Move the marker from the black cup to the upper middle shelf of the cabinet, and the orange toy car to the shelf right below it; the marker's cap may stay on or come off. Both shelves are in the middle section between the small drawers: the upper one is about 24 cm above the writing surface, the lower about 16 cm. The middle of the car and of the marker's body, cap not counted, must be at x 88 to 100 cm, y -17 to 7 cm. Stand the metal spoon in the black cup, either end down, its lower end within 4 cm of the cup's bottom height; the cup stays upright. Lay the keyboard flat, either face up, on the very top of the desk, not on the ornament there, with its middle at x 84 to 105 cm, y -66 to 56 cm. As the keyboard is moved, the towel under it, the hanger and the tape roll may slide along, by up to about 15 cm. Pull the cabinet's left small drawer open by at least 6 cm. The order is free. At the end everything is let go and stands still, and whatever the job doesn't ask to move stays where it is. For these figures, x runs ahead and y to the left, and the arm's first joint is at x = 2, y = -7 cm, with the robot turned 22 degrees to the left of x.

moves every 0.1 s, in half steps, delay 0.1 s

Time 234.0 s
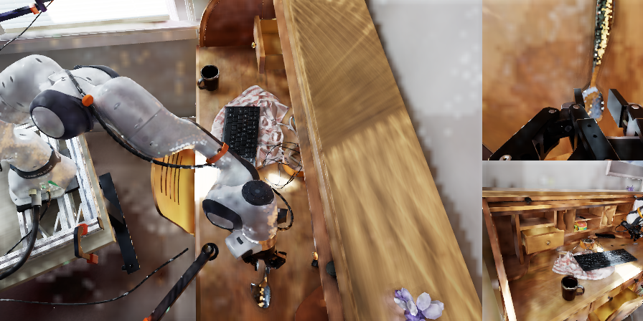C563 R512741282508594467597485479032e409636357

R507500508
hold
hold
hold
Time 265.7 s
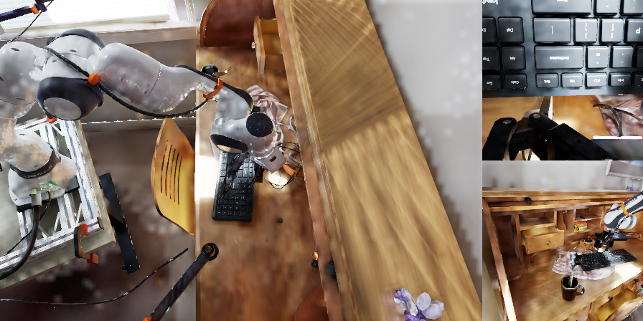C563 R513753371506599514510486599088e406629369

R510506506
R510508506
R494508506503498498500
R477508504504498503500
R456508504504498507500
R437508503503496510500
R420508504505496513500
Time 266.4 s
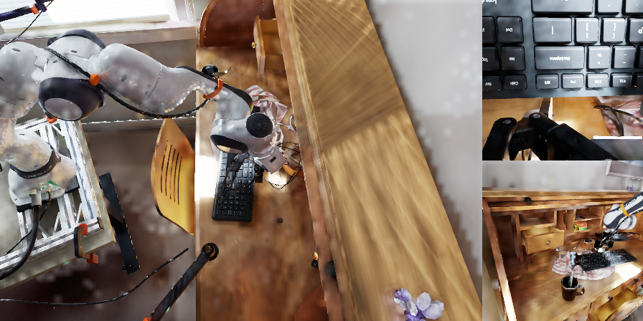C563 R512753371506599514510486598088e406629369

R407508502504494516500
R401508503505494518500
R396508503505494518500
R396508503505494518500
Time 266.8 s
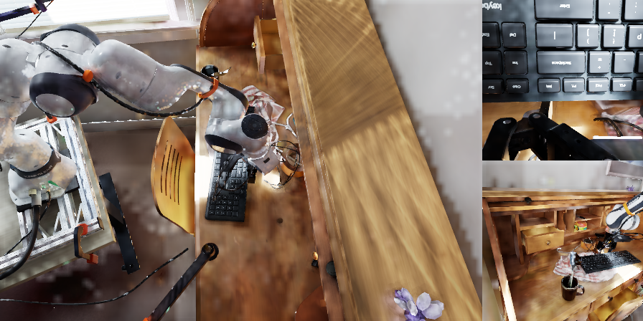C563 R504753371500599514510486598088e404625369

R395506501505492520500
R395506501505492520500
R399506499504492519500
R401506498503492517500
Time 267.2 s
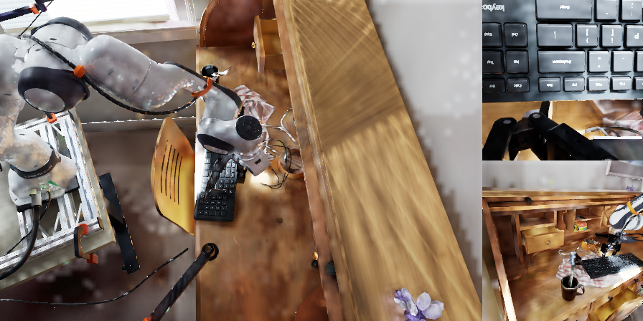C563 R493753372493598516510485598088e401621369

R400506497503492517500
R410506495502494515500
R421506494502494512500
R438506496501494511500
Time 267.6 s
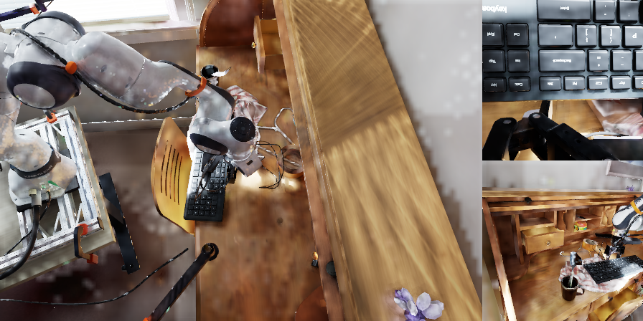C563 R485753371487598517511485598088e399617369

R451506495502494508500
R461508496501494506500
R468508495501494506500
R470506496500494504500
